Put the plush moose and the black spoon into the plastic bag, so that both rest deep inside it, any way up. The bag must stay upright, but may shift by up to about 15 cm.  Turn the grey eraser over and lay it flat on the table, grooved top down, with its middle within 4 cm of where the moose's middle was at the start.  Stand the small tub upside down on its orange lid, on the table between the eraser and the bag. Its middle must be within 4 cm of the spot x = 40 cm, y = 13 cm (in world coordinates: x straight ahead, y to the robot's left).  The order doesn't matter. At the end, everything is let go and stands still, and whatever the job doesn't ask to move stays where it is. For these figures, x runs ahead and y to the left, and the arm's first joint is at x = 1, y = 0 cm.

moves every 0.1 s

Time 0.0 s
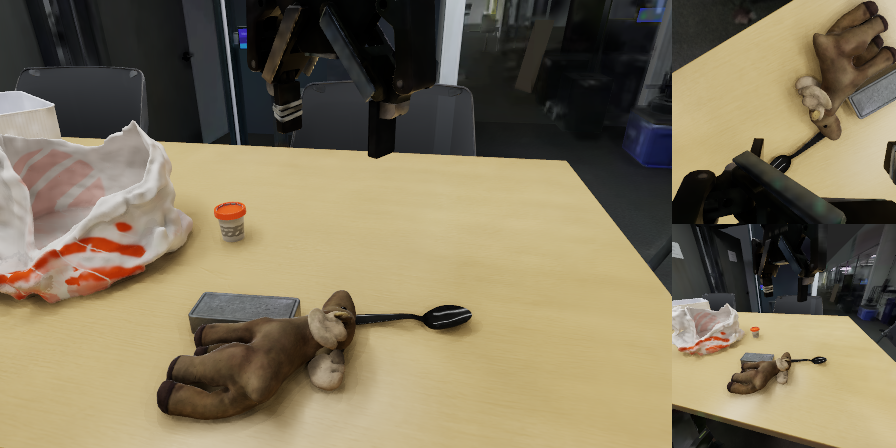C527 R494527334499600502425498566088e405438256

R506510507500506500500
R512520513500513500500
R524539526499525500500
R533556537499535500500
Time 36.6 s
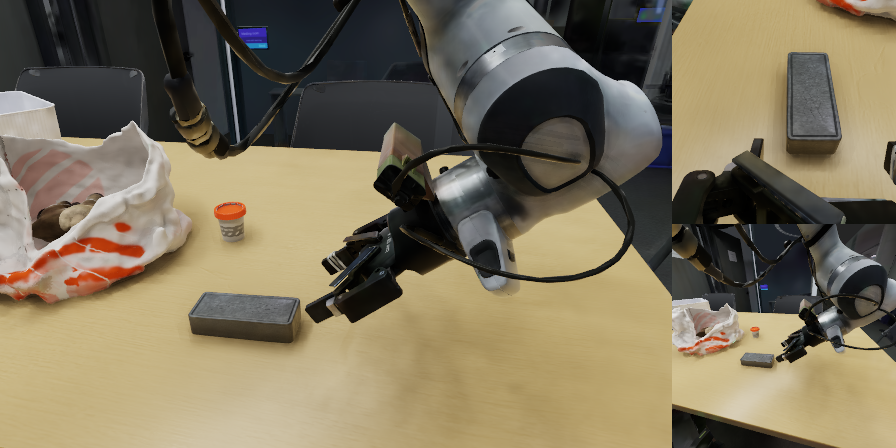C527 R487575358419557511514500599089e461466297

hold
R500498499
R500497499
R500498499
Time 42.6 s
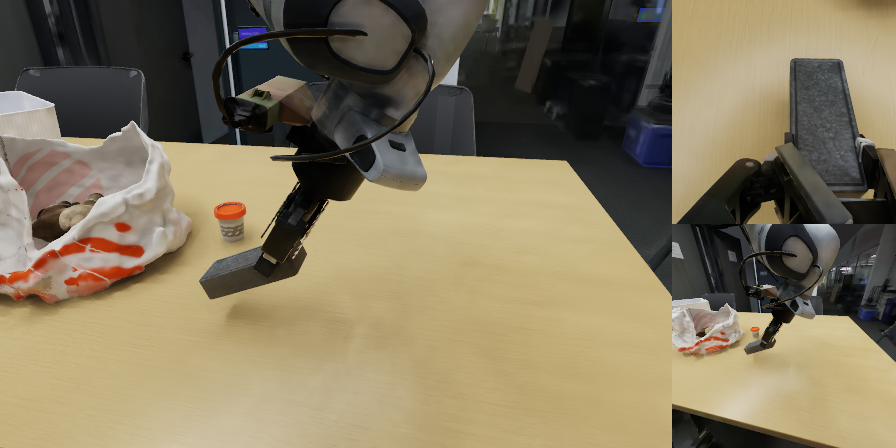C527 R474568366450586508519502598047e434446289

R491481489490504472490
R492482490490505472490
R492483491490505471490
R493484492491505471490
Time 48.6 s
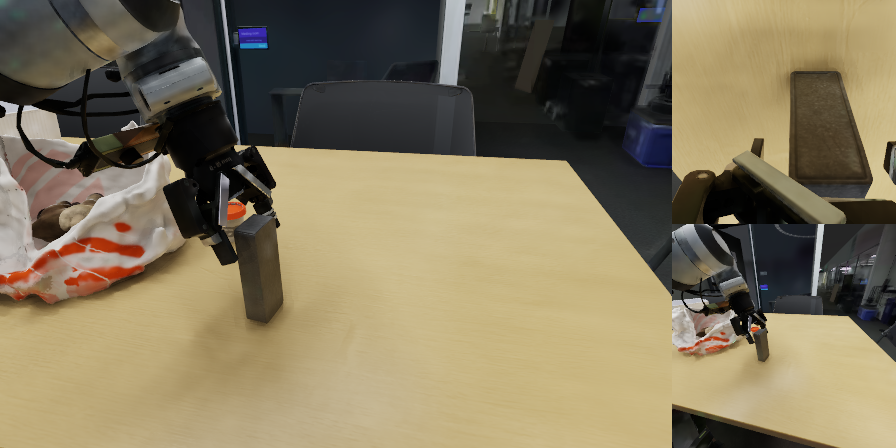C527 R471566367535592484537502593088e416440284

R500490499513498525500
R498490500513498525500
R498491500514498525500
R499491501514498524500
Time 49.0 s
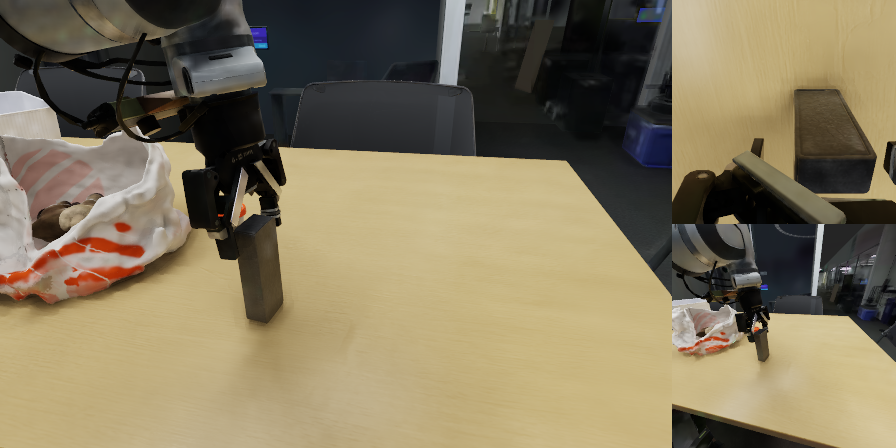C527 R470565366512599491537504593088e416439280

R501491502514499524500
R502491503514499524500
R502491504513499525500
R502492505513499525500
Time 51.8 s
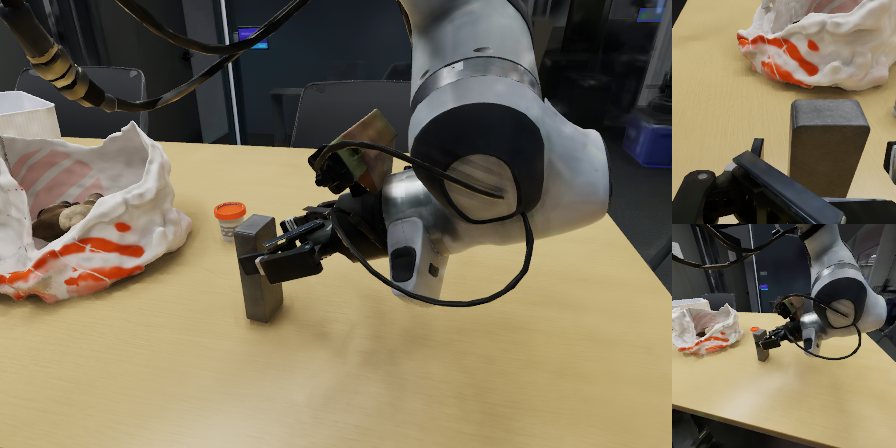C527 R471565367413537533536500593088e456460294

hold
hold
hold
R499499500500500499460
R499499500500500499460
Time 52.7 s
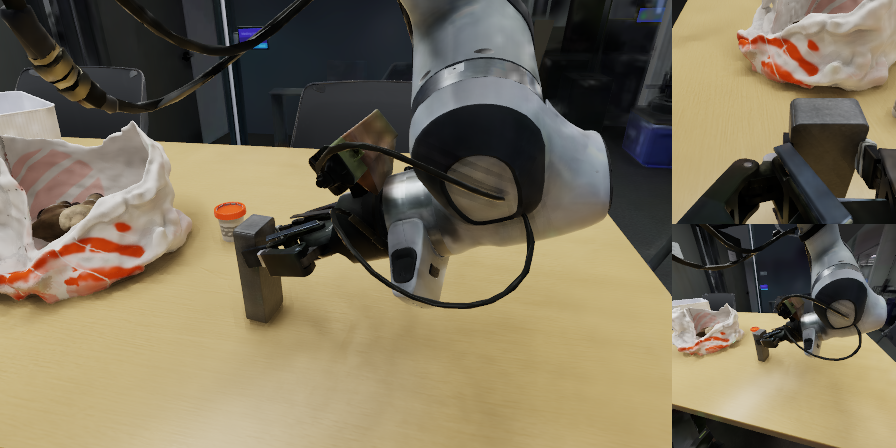C527 R471565367413537533536500593048e456460294

R499499500500500499460
R499499500499500499460
R499500499499500500460
R500500499499500500460
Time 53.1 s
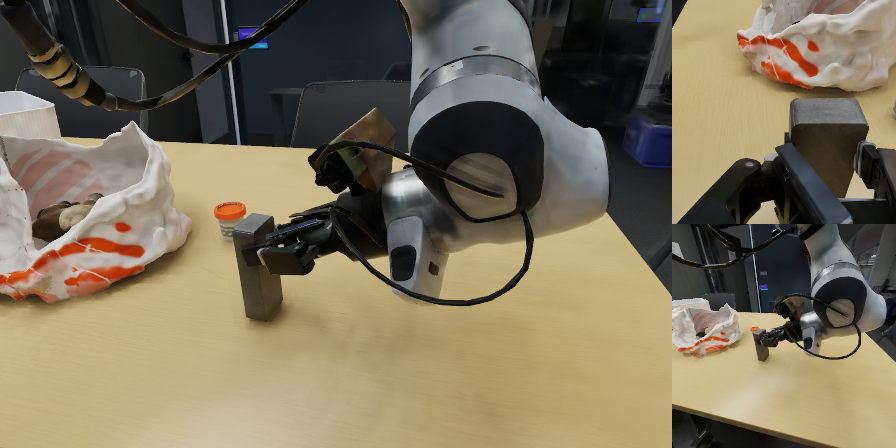C527 R471564367413537533535500594047e456460294

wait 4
R499492499
R499483499
R498476497497500495490
R498471494495500491490
R496477489492500484490
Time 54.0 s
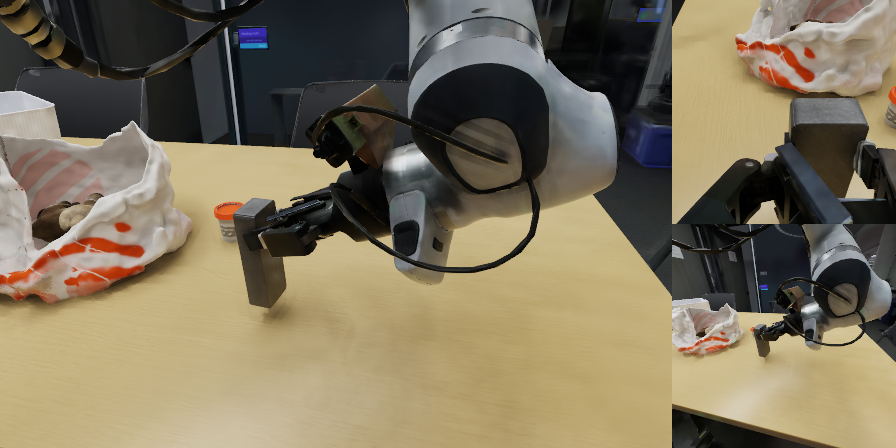C527 R471558368415541533535499593047e452456292

R495487483489500478490
R494497480488500474490
R493503479487500473490
R493507478487501472490
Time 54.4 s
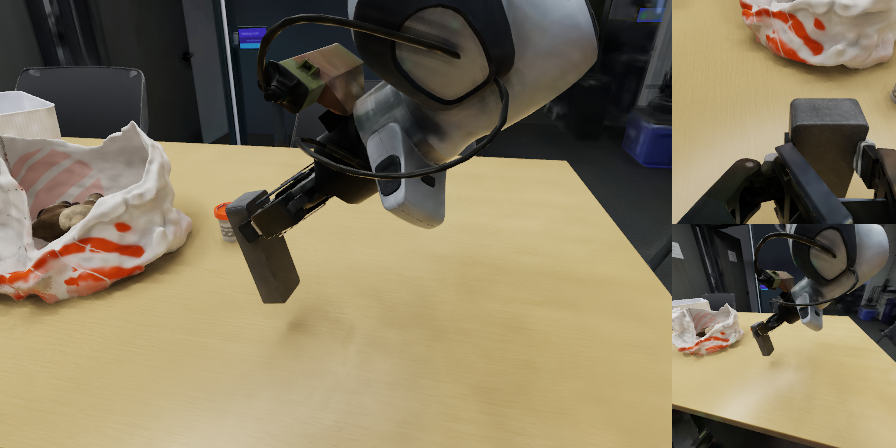C527 R471556364427563528535499594047e439447287

R493509478487501472490
R494511477487501472490
R495511477488501472490
R496512478488501472490
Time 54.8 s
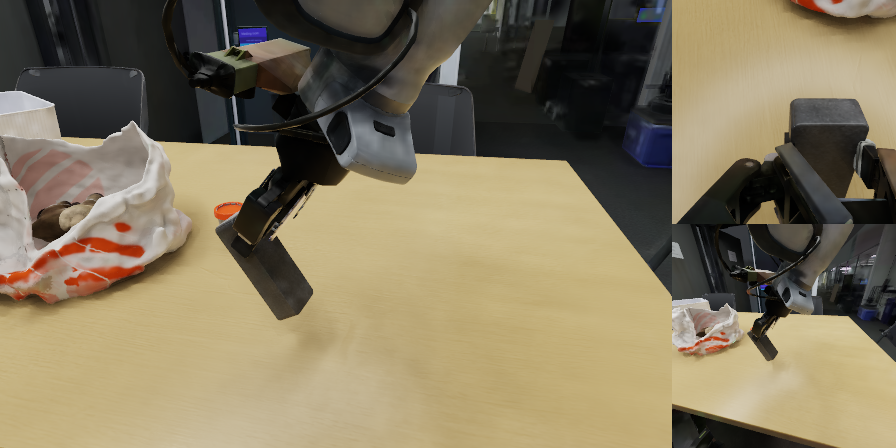C527 R471558360445581521535499594047e428441281

R496513479488500472490
R496514480488500472490
R497514480488500472490
R498515481489500472490
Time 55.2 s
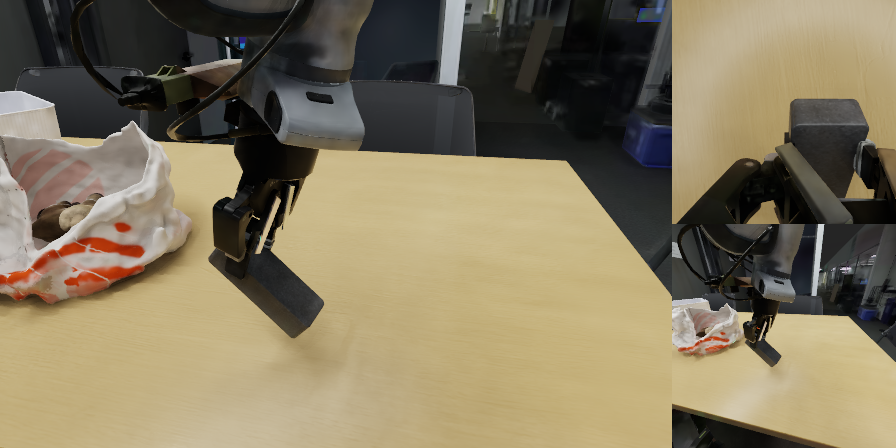C527 R470563355472595510535501594047e417438275

R498515481489500472490
R499516482489500472490
R499516482490500472490
R499516483490500472490
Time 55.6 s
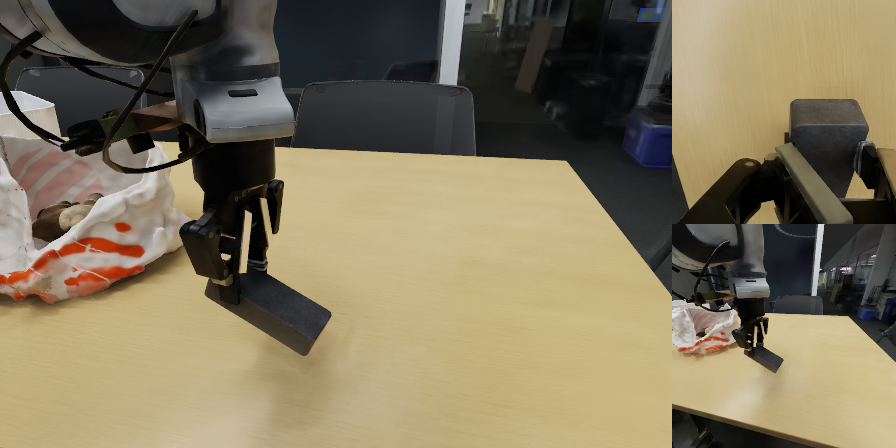C527 R470568350499600499536501593047e410437272

R500516483490499472490
R501518484491499473490
R502520486492499474490
R503521490494499481490
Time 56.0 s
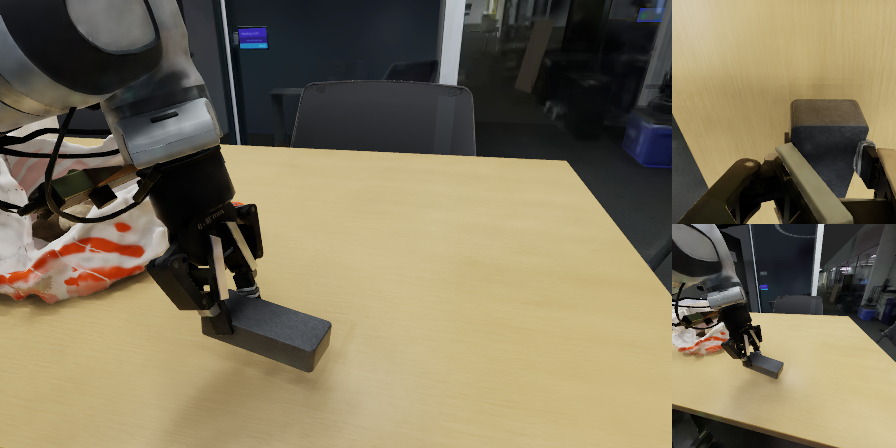C527 R470573345523597489536502593047e406437272

R503521495497499487490
R503519500499499493490
R503515504500499496490
R502515507
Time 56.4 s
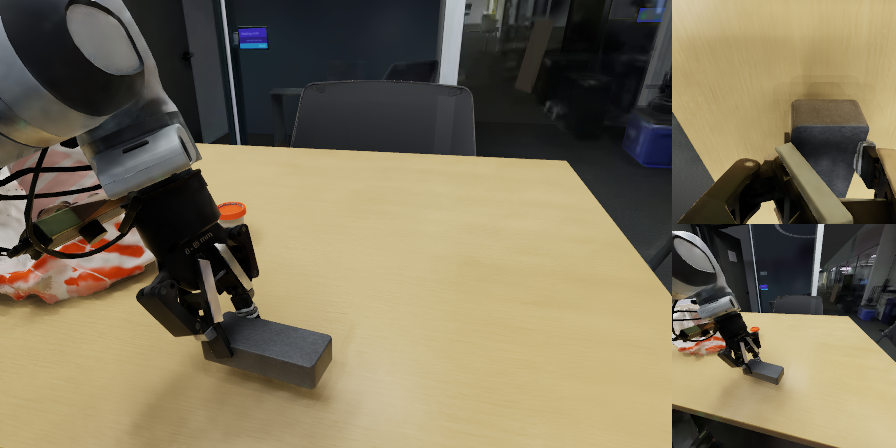C527 R470578342535593486536500593047e407438275

R501514508
R501515509
R501516509
R501513509
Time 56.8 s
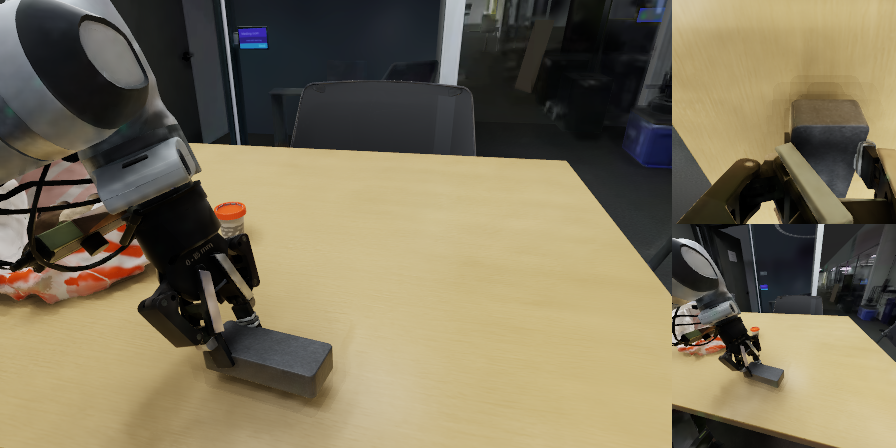C527 R470581341535592486537500593047e409438276

R501512510
R501511510
R501509511
R502508511
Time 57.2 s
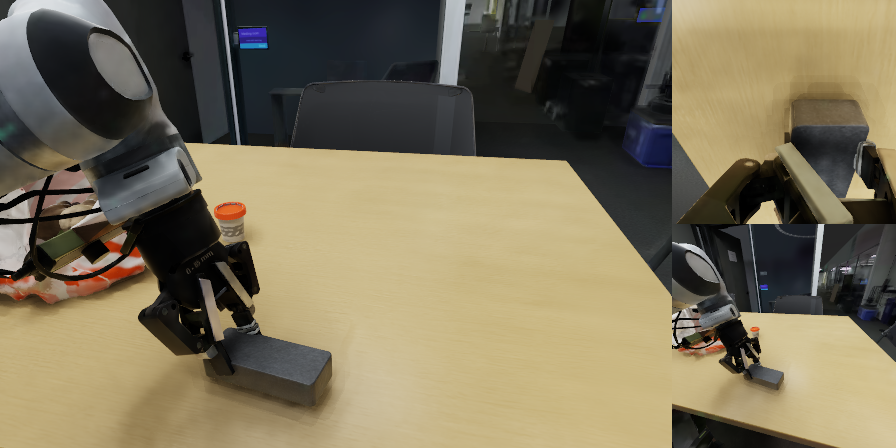C527 R470583341535592486537500593047e411438277

R502506511
R502505512
R502505512
R502504512
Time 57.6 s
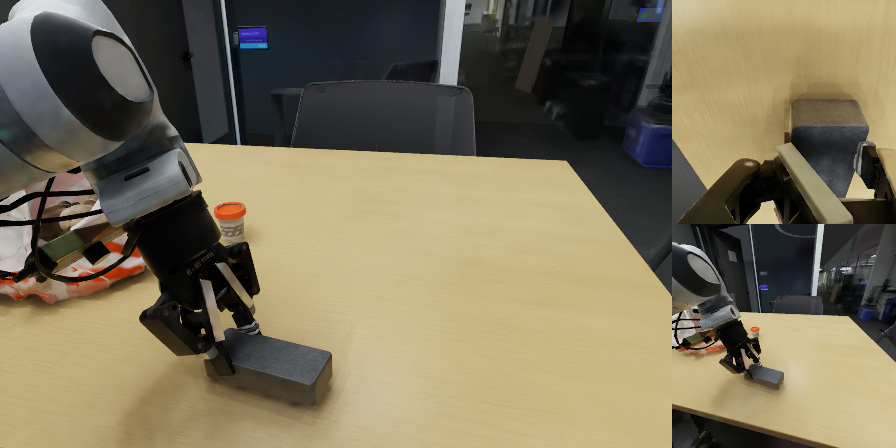C527 R470583342536592486536500593047e411438278

R502504510
R501504507
R501503504
hold
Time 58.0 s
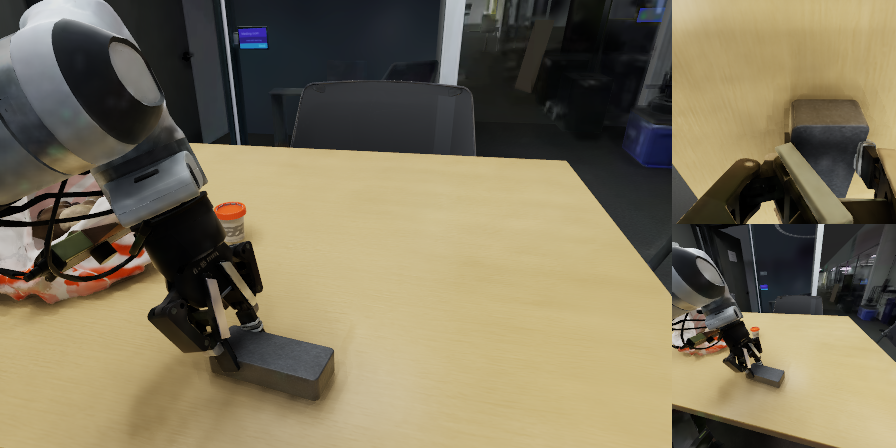C527 R470584344535593487535500594047e414439280

hold
R500498499
R499498498
R499498498
R499498498
R499498498
R499498498
R499498498
R499498498
R499498498500500500529
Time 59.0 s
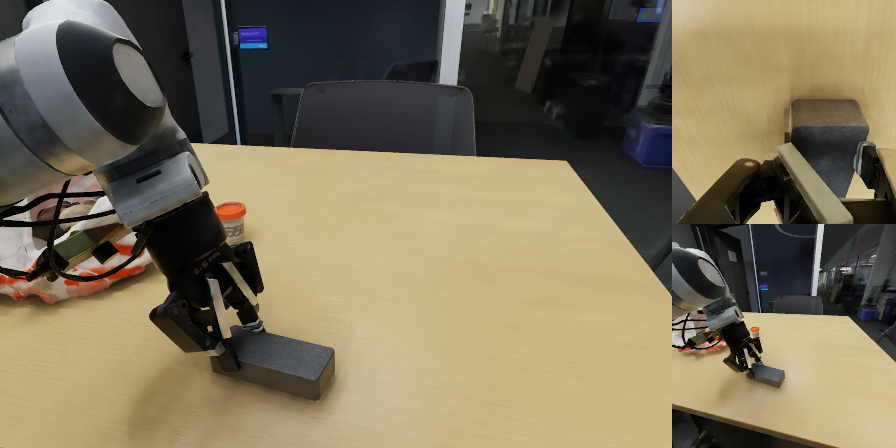C527 R470584344535593487535500594047e414439280

R499498498500500500529
R499499498500500500529
R499499498500500500522
R499499499500500500513
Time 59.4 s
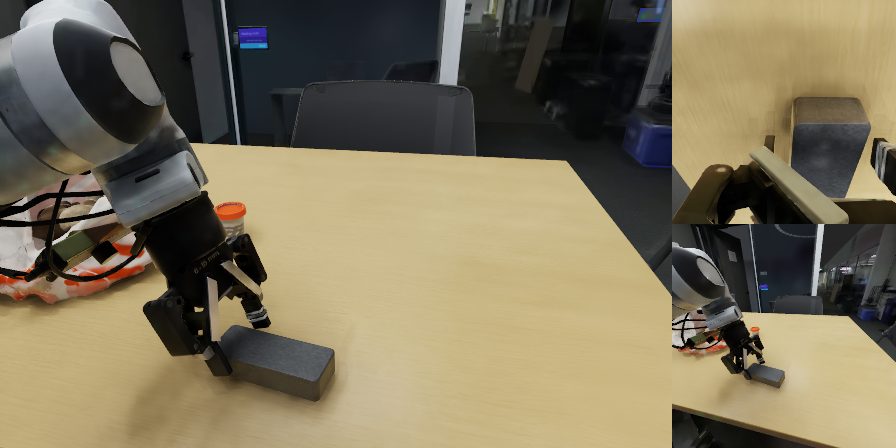C527 R470584344535593487535500594075e414439280

hold
hold
hold
hold
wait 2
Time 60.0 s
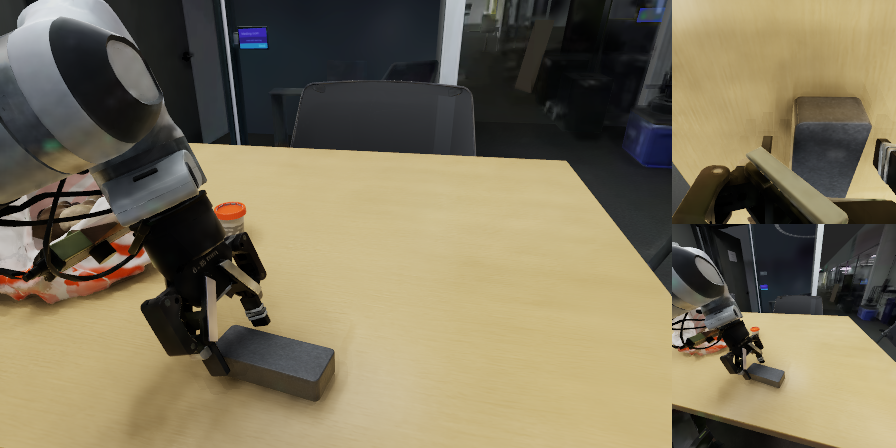C527 R470584344535593487535499594077e413439279

hold
hold
R497487501
R495474503
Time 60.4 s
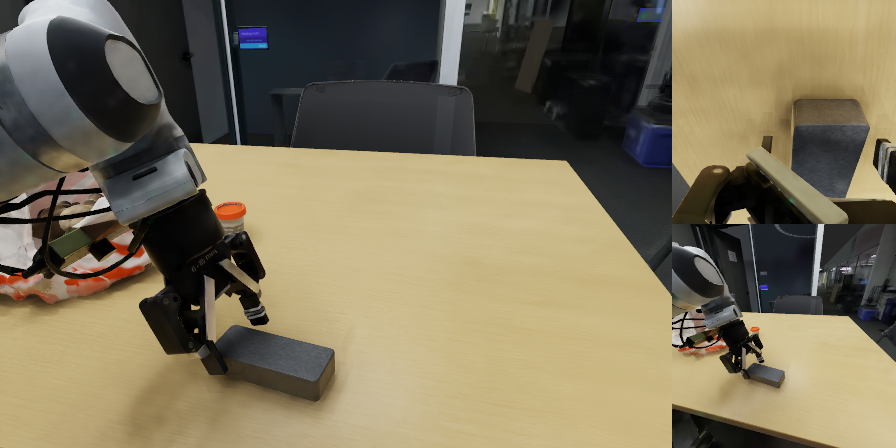C527 R470584344534593487536499593077e413438279

R493461516502499507500
R492453526504499512500
R494462545507499521500
R497474560510498529500
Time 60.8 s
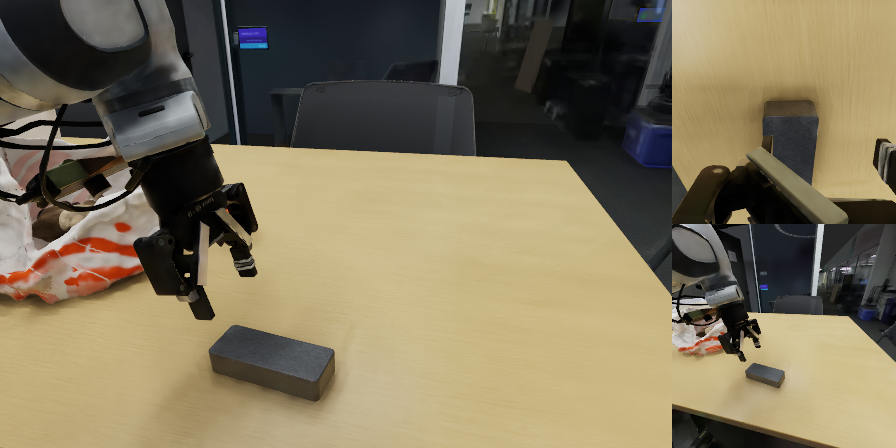C527 R465571354520598495537497593077e407438275

R498488571511498535505
R500499577511497539505
R500507582512497541506
R501510585512497542500
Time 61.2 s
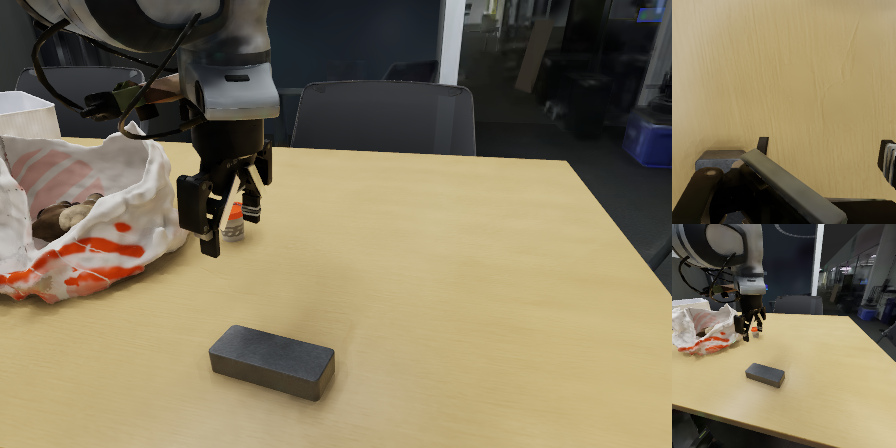C527 R462565375484598511537496593083e417440281

R501511587513497543500
R503510588513497543500
R505508586513498542505
R507507584513498541505
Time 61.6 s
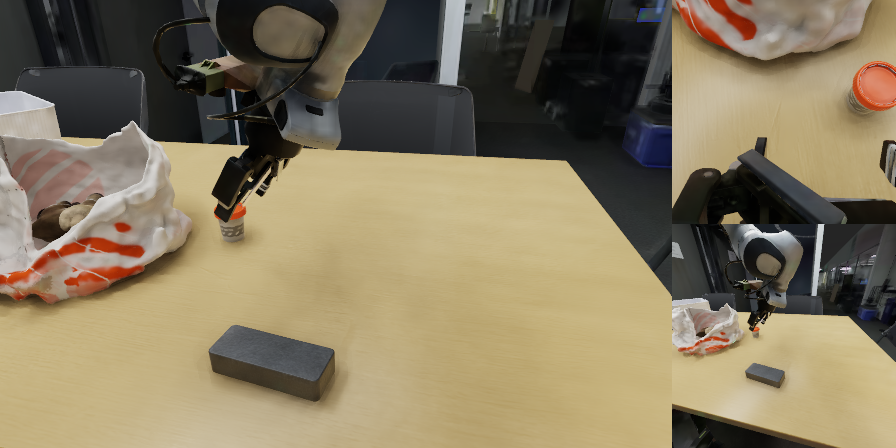C527 R459565398447582523537498593086e436449296

R507508568511498534500
R508508553509498527500
R508508533505498518500
R508506518502499511500
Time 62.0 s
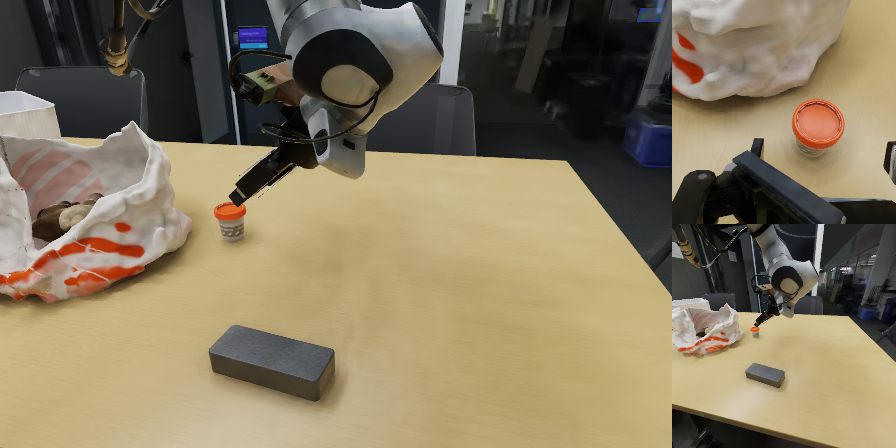C527 R459566413430565529536498593088e450462305

R507503508501499507500
R506502502500499505500
R505502499499499504500
R505504498499499504500
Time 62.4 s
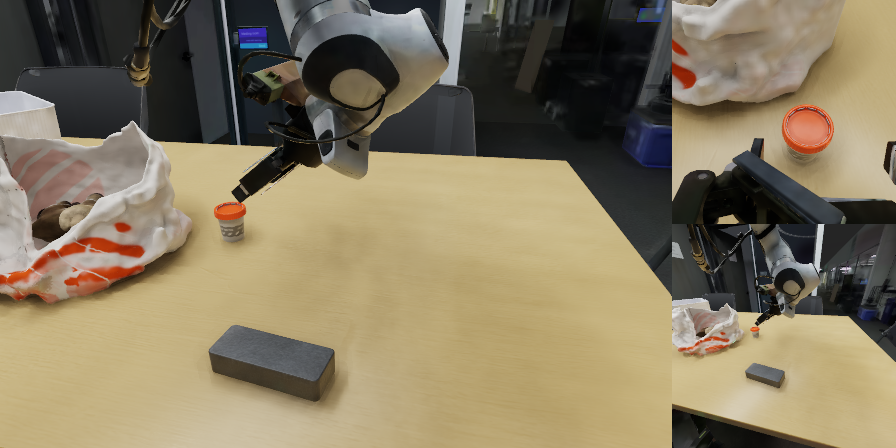C527 R459565415428563529536498593088e452464306

R505506498499500503500
R504507498
R502505499
R500502499
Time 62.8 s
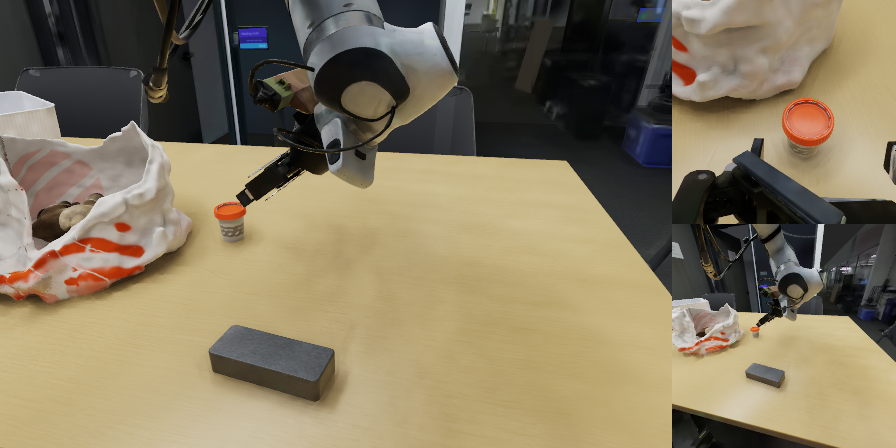C527 R460567414426560529536500593088e454466306

hold
hold
hold
R500500497
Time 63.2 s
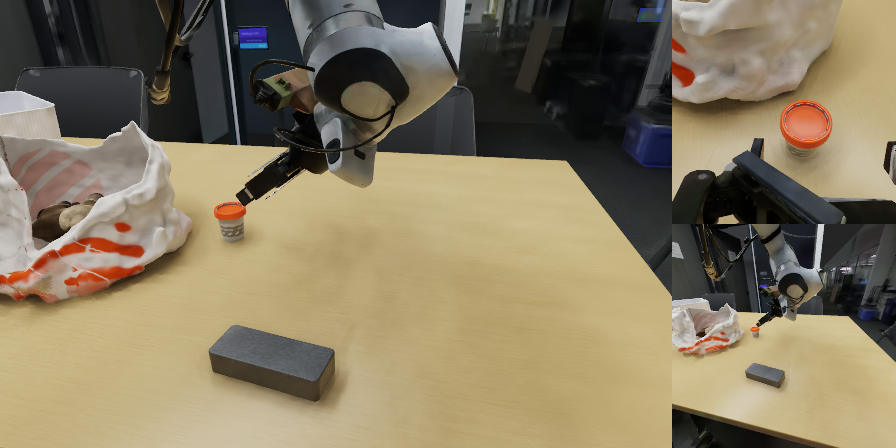C527 R460567415426560529536499593088e454466307

R501500497
R500500498
hold
hold
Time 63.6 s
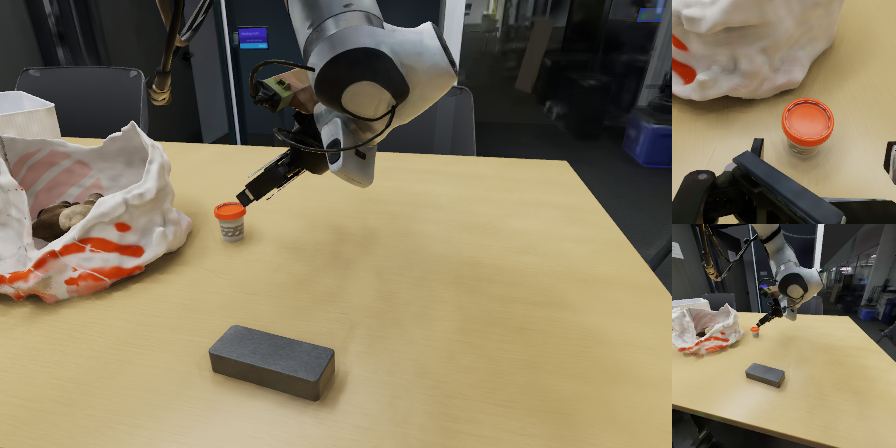C527 R460567415426561529535499594088e454466307

hold
R493506500499500500488
R485513502499500500488
R475522506499500500486
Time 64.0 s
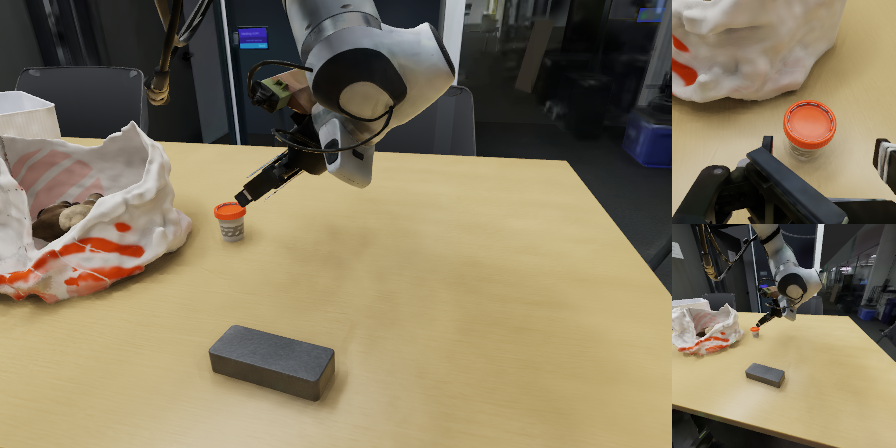C527 R458568414426561528535500594076e454467307

R468530509
R470531512
R475528513
R484521511501503500500
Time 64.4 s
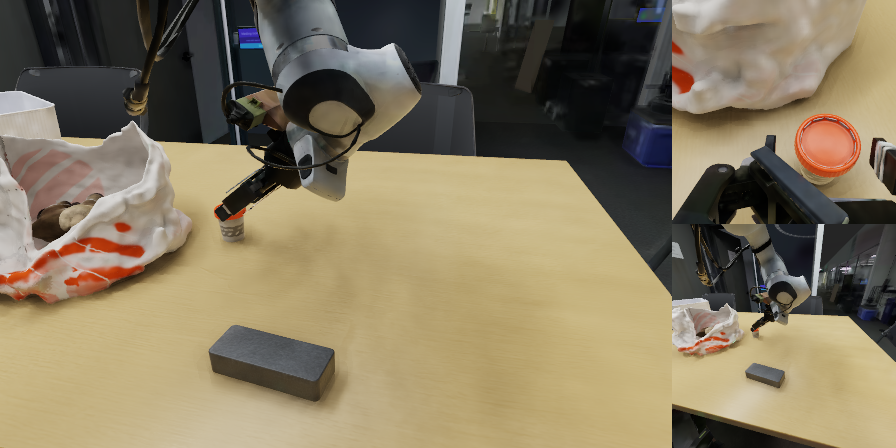C527 R450574416426562525533502594072e452467309

R491515509502503500500
R496510508502503501500
R498507507502503501500
R498506507502503501500
R498506507502503501500
R499506507502503501500
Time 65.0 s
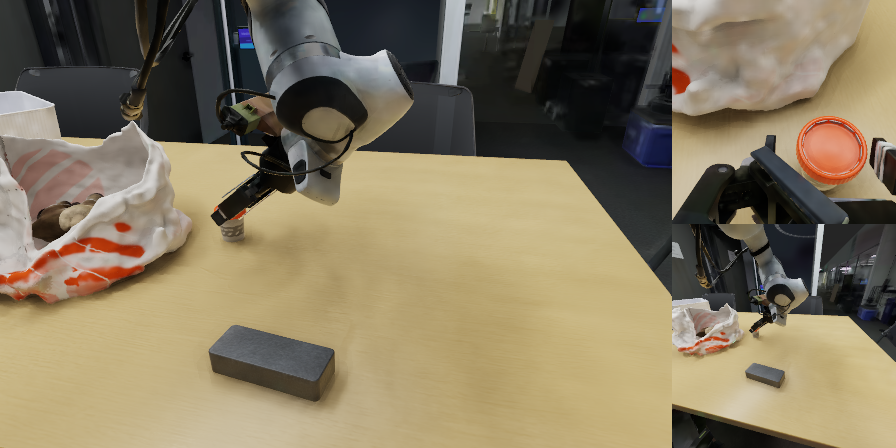C527 R449576416426562525533502594072e452468310

R499506507502503501500
R498506506502503501500
R498504504
R498502502
